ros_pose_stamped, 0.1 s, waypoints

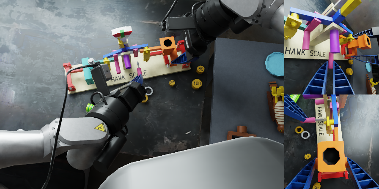R 469 -168 77, 4 50 -86, 100 -8 0, 68. L 403 -48 75, 63 -55 -55, -3 -72 70, 11. Camera 126 7 869, 28 -7 -96, -23 -97 0
right_pose: {position: {x: 0.4692, y: -0.1684, z: 0.0767}, orientation: {x: -0.708, y: -0.656, z: -0.192, w: 0.176}}
right_gripper: {position: 0.0680}
left_pose: {position: {x: 0.4032, y: -0.0477, z: 0.0753}, orientation: {x: 0.872, y: 0.112, z: 0.315, w: 0.358}}
left_gripper: {position: 0.0110}

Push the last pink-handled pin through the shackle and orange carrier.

right_pose: {position: {x: 0.4697, y: -0.1685, z: 0.0775}, orientation: {x: -0.708, y: -0.656, z: -0.192, w: 0.176}}
right_gripper: {position: 0.0271}
left_pose: {position: {x: 0.4126, y: -0.0491, z: 0.0754}, orientation: {x: 0.870, y: 0.134, z: 0.313, w: 0.356}}
left_gripper: {position: 0.0000}
